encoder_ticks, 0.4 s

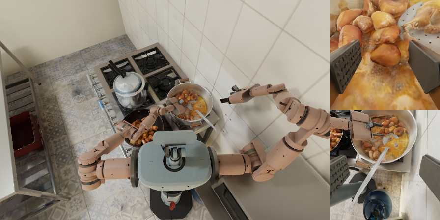R joints 74 82 61 111 47 50 -92, 417 -356 466, 42 38 -83, 55 -83 -10, 82. L joints -134 -111 -64 23 -32 -20 -131, 638 -131 82, 59 -55 -59, -77 -60 -21, 53. Camera -199 32 1391, 51 0 -86, -3 -100 -2
2885,2982,2745,3305,2578,2614,1002,82,522,782,1315,2312,1681,1818,556,53

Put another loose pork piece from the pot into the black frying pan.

2885,2982,2745,3305,2578,2614,1002,82,509,765,1270,2237,1607,1864,660,52
